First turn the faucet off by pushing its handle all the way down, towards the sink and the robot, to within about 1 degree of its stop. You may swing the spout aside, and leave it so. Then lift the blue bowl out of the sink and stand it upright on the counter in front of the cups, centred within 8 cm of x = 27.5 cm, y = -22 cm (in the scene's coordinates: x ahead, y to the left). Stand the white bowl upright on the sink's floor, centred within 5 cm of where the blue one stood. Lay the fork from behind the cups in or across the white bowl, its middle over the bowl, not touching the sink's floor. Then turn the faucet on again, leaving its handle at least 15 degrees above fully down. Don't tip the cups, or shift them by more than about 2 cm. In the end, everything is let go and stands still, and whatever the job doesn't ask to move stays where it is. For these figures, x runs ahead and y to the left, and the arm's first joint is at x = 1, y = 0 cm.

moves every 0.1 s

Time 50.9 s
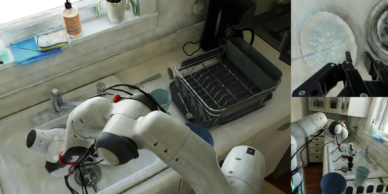C549 R445806430553581526431559458026e492673374

R502428477502507504507
R516419473502508504507
R522436475501507503509
R531434472501507503505
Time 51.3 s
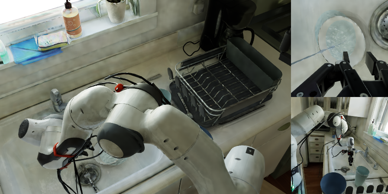C549 R443790428552582525427557463033e494661371

R537433470501507503500
R543427469502507504505
R536441473501506504505
R538437473502506504500
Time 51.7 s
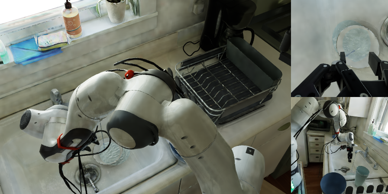C549 R451772423551583524424556467043e503643367

R541434476502507505500
R546428478502508505500
R538443482502507505507
R541440489502508506507
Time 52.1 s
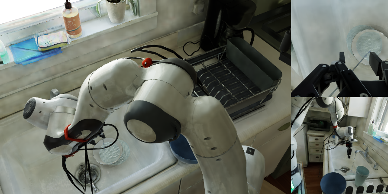C549 R459755420549584524421555473048e514630362

R543438494502508506500
R548433504503510506500
R550429511503510507500
R550433523504511509500
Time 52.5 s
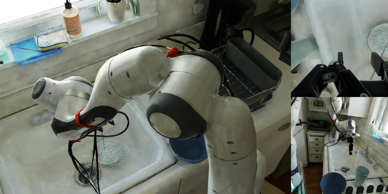C549 R469737425548585523416552482050e527620357

R549441532504512510500
R543460536503511509500
R537476536503511509500
R530490535503510509500
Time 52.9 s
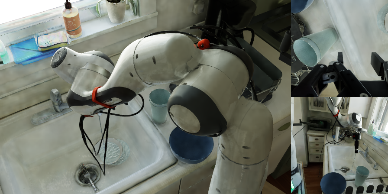C549 R481724438544587522411546495050e537615356

R518498524502507508500
R514504526503507508500
R511508529504508509500
R511511536504510510500
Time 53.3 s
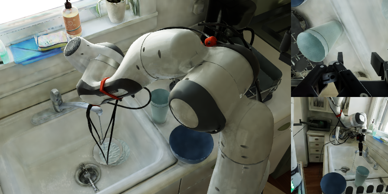C549 R486724446542588522409542502050e539615357

R509511531504509509500
R508514534504510509500
R505516536505510509500
R504518541505512510500
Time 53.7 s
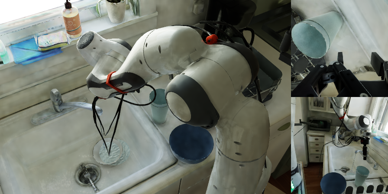C549 R491728457537590522407535512050e538617361

R502515534505510509500
R502517536505510509500
R502519538505510509500
R502521541505511510500
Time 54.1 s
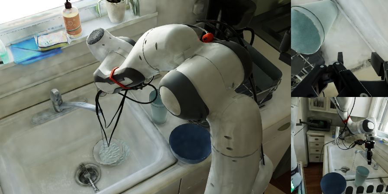C549 R494733468533592522407529522050e536620367

R502518535505510508500
R502519537505510508500
R501519539505511509500
R502521543506511510500
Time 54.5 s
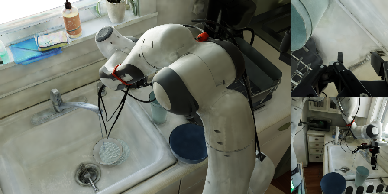C549 R496738476531593522407523530050e533623372

R501517537505510508500
R503519538505510508500
R502519540506510508500
R502521544506511509500
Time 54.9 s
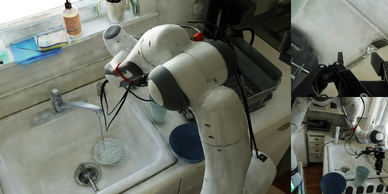C549 R498744487527593523409517538050e531628378

R501517538505510508500
R502517537505509508500
R501514535505509507500
R500513532505508507500
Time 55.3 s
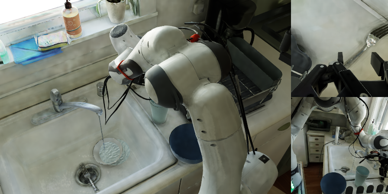C549 R501750497524594525412510547050e529634385

R499511529505508507500
R499509526505507506500
R498506521504505505500
R498504518504505505500
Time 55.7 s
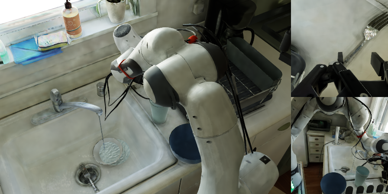C549 R501753503522594526414506551050e528638389

R498502516503504505500
R498502515503504505500
R499502514503504504500
R498502514503504504500
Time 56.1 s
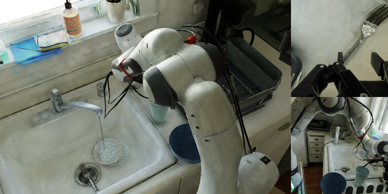C549 R502755506521594526416504553050e528640391

R498502513503504504500
R497501511503503504500
R497499509503502504500
R497498507503502504500
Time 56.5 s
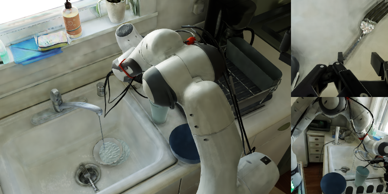C549 R502756508521594527416503554050e528641392

R497497505502502503500
R497497504502502503500
R497497504502502503500
R498498504502502503500
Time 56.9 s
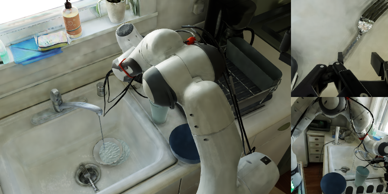C549 R501755509520594528417501555050e528641392

R499499502
hold
hold
hold
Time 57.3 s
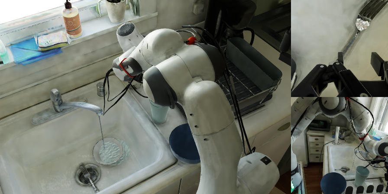C549 R501755509519594528417499556050e528642392

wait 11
R503507500500502500500
R506515502500504500500
R508521503500504500500
R509525506500504500500
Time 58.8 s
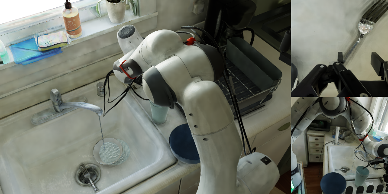C549 R502759509519594527419500558050e528643393

R509524509500503499500
R509521510
R507517512
R505514514
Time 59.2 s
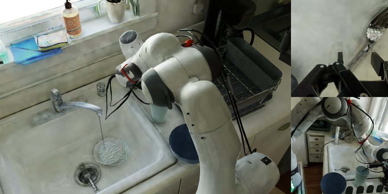C549 R504765508520594526420500560050e527646395

R504511514
R503510514
R503508513501501500460
R502506512501501500460
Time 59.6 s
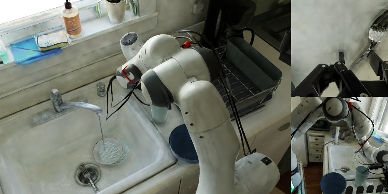C549 R505768509520594526420500560046e527647396

R502504511501501500460
R503505509501501499464
R503505507500500499474
R502505507500500499484
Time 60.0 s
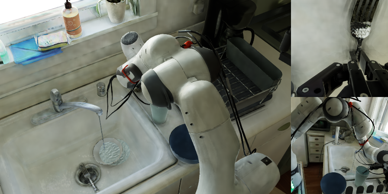C549 R505767510519594527420499560013e527648396

R501504506500500499487
R501502506500500499487
R499494503500500499487
R498486500
R496475497
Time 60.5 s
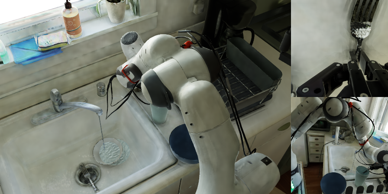C549 R504767511519594527420499560013e527647396

R493464493
R494461490
R497462487
R501473488498501498490
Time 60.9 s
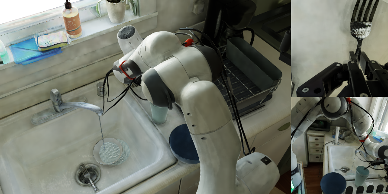C549 R501758511518594529420497560013e527644394

R506483488498501497490
R508490489498501497490
R508494490498501497490
R508494491498501497490
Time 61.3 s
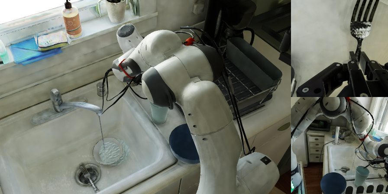C549 R501757510518594528420498560013e527643393

R507492492499501497490
R505492493
R504493495
R502496497
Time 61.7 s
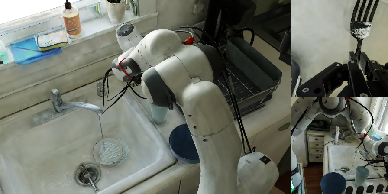C549 R502755508520594527420499561013e527642392

R502498499
hold
R501502501
R500502502
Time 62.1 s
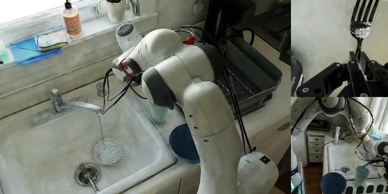C549 R503755508521594527421500561013e527641391

R499501502
R499501502
R499501502
R499501502
R499501502
R499501502
R499501502
R499501502
R499501502
R499501502
R499501502
R499501502
R495497490
R491493478
R487489465
R486485453
